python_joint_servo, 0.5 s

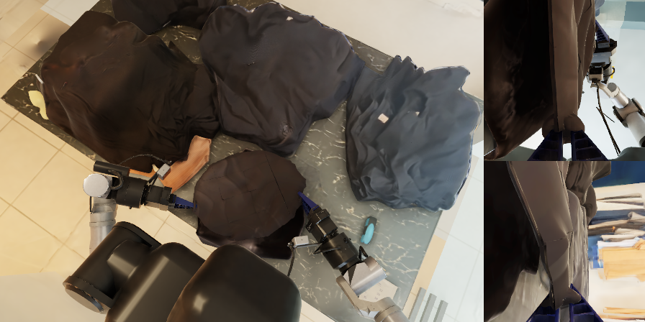R joints -45 -71 75 -108 135 24 17, 389 -49 85, 39 90 -18, 16 13 98, 10. L joints 19 12 44 -117 108 107 75, 185 210 94, 40 -88 -25, 18 -19 97, 9. Camera 141 11 981, 26 17 -95, 53 -85 0
right.servo_j([-0.785, -1.240, 1.317, -1.891, 2.355, 0.414, 0.298])
right.gripper.move(0.010)
left.servo_j([0.331, 0.208, 0.766, -2.048, 1.886, 1.863, 1.305])
left.gripper.move(0.009)

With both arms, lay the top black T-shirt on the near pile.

right.servo_j([-0.759, -1.239, 1.309, -1.898, 2.364, 0.408, 0.258])
right.gripper.move(0.035)
left.servo_j([0.406, 0.251, 0.673, -2.009, 1.902, 1.784, 1.391])
left.gripper.move(0.035)
